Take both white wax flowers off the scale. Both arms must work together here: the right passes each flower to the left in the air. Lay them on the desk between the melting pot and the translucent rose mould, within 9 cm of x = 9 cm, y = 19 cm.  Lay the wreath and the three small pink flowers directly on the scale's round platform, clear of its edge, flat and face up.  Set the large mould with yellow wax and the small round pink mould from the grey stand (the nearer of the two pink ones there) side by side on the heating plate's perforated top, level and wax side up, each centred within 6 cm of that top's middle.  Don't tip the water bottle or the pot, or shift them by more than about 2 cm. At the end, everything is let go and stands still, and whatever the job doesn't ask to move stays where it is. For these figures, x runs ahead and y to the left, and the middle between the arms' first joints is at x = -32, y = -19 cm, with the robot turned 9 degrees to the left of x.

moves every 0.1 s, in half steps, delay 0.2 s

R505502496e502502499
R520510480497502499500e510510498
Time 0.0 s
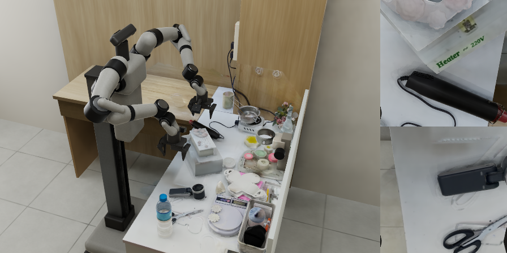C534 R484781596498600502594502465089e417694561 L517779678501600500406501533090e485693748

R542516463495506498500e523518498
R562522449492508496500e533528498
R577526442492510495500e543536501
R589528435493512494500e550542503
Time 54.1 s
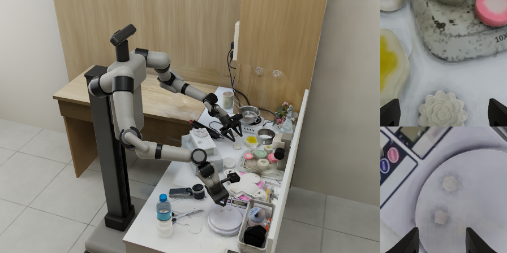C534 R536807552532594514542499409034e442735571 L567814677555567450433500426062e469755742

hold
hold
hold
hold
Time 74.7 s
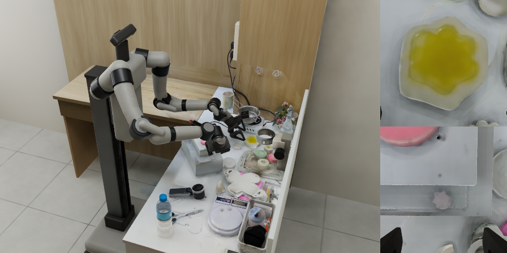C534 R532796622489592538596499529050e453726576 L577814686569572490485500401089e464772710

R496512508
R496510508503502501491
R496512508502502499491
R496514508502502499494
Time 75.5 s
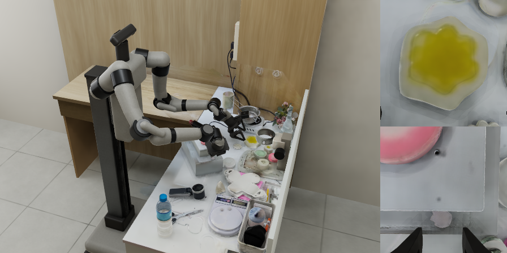C534 R529802625488592538595501530029e453727577 L577814686569572490485500401089e464772710

R503496503
R503496501
R503496503
R503496501
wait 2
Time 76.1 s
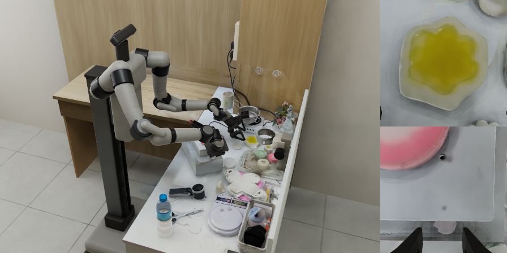C534 R530802625488591539596500529029e453727577 L577814686569572490485500401089e464772710

hold
R499506509
R498512518
R496518518
R494520513
R494520507
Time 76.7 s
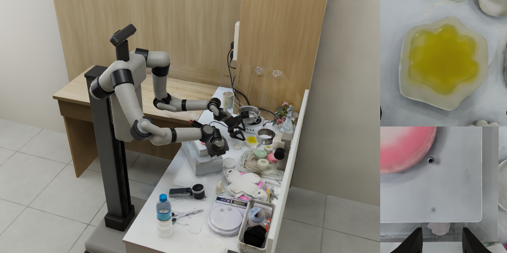C534 R531802627490591540596499528029e453728578 L577814686569572490485500401089e464772710

R493518505
R493514505499498503495
R494512507499496503495
R492510503498496501483
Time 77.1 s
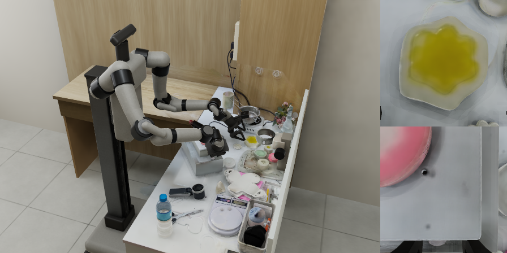C534 R531803627489591540596499528027e454728578 L577814686569572490485500401089e464772710

R495508504500498500486
R492508503500498500493
R492508501
R494508500
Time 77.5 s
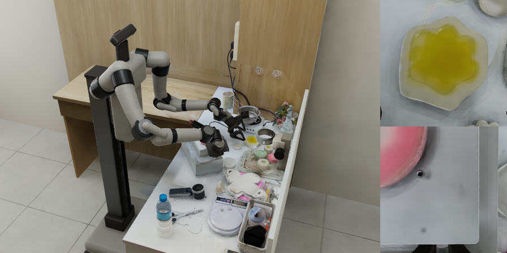C534 R531804627489591540596499527009e454729579 L577814686569572490485500401089e464772710

R494508502
R495494498
R498482494
R500474487
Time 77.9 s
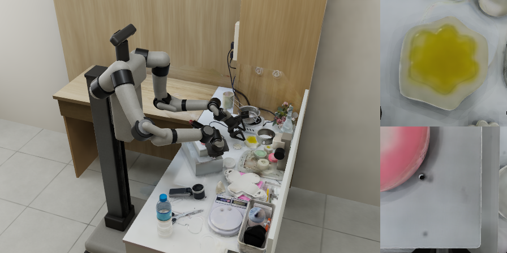C534 R531804628489591539596499529009e454729579 L577814686569572490485500401089e464772710

R505466485
R509460484
R510460481
R512460481
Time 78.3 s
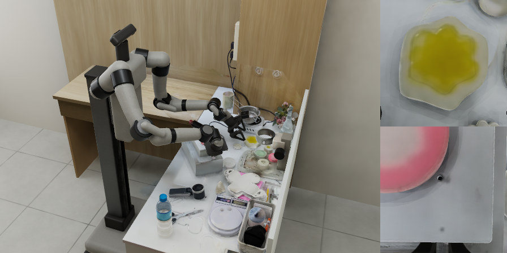C534 R529801627488591540596500530009e453727577 L577814686569572490485500401089e464772710

R513460483
R510470488
R509480490
R506486493
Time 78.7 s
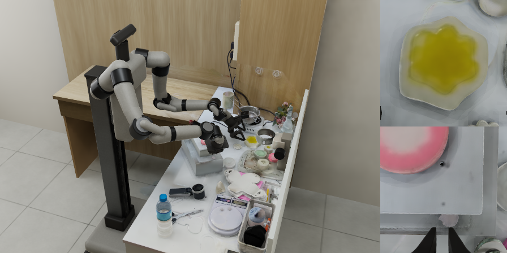C534 R530796625488591539596500529009e453725576 L577814686569572490485500401089e464772710

R506488493
R506488493
R508488493
R507490495
R504494499
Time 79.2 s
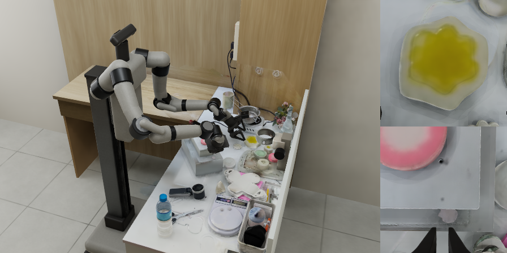C534 R530795624488591539596500529009e453724576 L577814686569572490485500401089e464772710

hold
hold
R499508503501500502510
R500516506501500502510
R500522513500498500515
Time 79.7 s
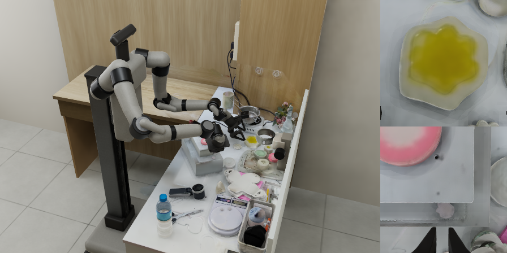C534 R531795624489591539596500529012e453724576 L577814686569572490485500401089e464772710

R500524517502498499510
R498526518502498499506
R498528518
R499520513
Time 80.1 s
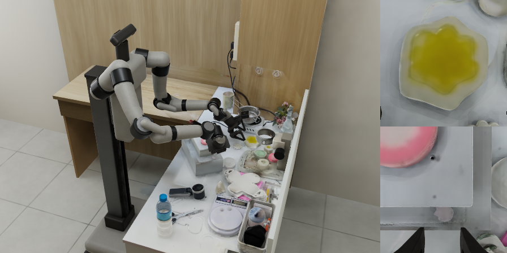C534 R531798625488591540596501528026e454725577 L577814686569572490485500401089e464772710

R497518516
R499518513
R499520513502498499500
R499516513
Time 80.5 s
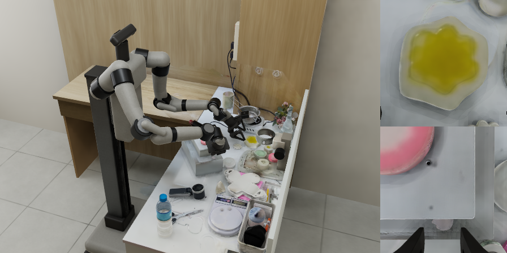C534 R531800626488591540596500528026e454727578 L577814686569572490485500401089e464772710

R498514511
R500514511
R500514511
R498514511
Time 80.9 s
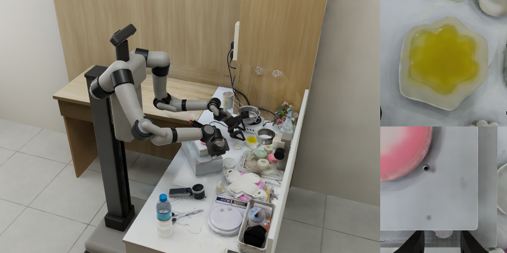C534 R531802627488591540596501528026e454728578 L577814686569572490485500401089e464772710

R498512511
R497512510
R499512509
R499510509
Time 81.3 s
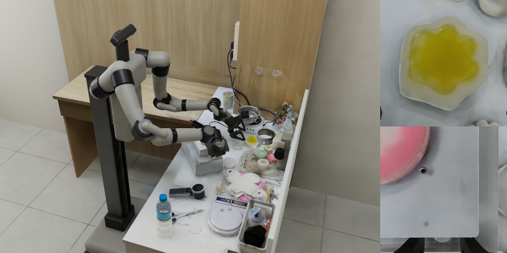C534 R531803627488591540596501527026e454729579 L577814686569572490485500401089e464772710

R499508509
R499506509
R499506509
R499506509
R498504507
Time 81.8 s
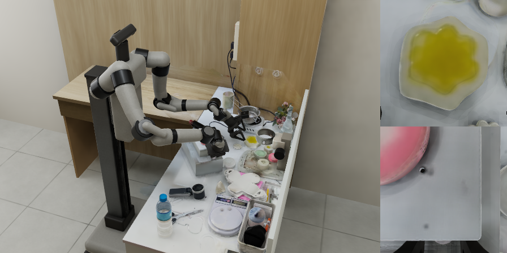C534 R531804627488591540596500528026e454729579 L577814686569572490485500401089e464772710

R499502503
hold
hold
R498504501
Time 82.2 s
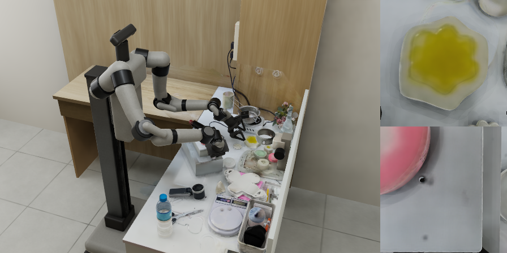C534 R531804628488591540596500528026e454729579 L577814686569572490485500401089e464772710

R498508501
R498508501
R498504501
R499502503500500500485
R499502503500500500485
R500502500500500500490
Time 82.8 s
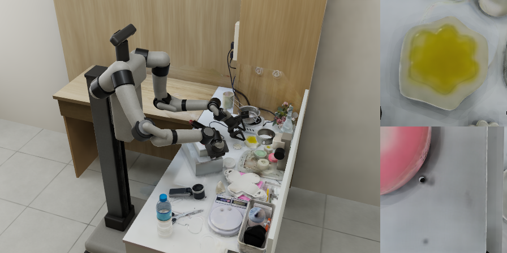C534 R530805628488591540596500529021e454730579 L577814686569572490485500401089e464772710

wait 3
R501490497
R502480493
R502470489
R503464484
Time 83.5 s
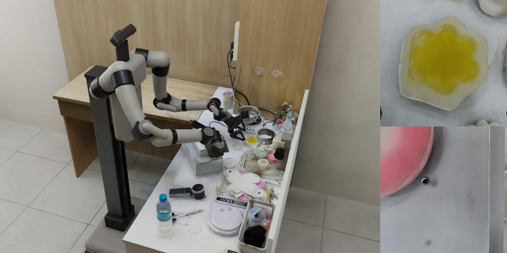C534 R530805628488591540596500529011e454729579 L577814686569572490485500401089e464772710

R506462481
R506464481
R508462480
R506462481
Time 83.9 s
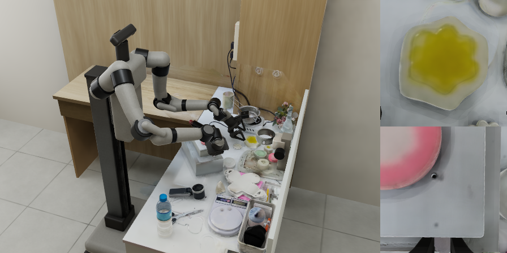C534 R530800627488591541596500530011e454727578 L577814686569572490485500401089e464772710

R505472483
R504484488
R501492491
R502492493
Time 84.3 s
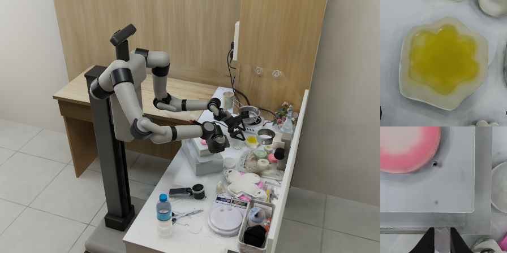C534 R531796625488591540596499529011e453725577 L577814686569572490485500401089e464772710

R502492493
R502492493
R504492492
R503494497
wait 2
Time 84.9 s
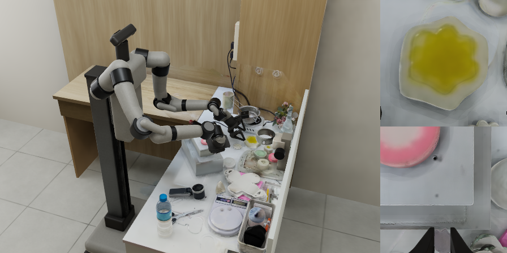C534 R531795625488591540596500529011e453725576 L577814686569572490485500401089e464772710

hold
R514510463503518501500e493502494
R540532364507564502500e475506479
R549562228507618502500e453508464
R512562283500586506500e460508472
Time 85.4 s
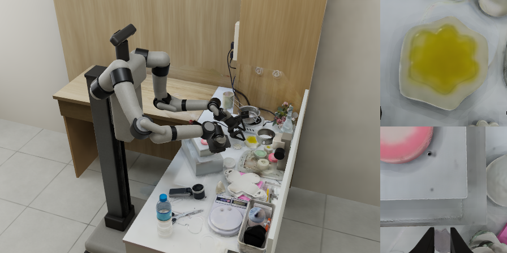C534 R537794617496589545599498513011e452725575 L577814686569572490485500401089e464772710

R467570259496588508500e455508472
R458556258498598501500e459510477
R457542296492576503500e470504481
R439538369494542507500e476500486
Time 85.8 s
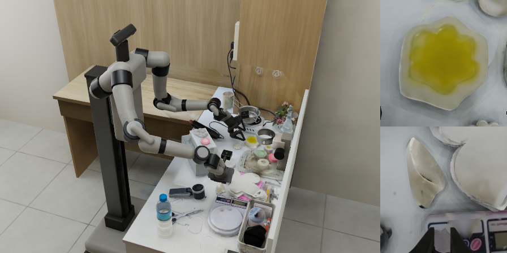C534 R539804565527588538583499444011e445725570 L577814686569572490485500401089e464772710

R490518484504512499500e496508501
R501510497
R501508502
R499508503
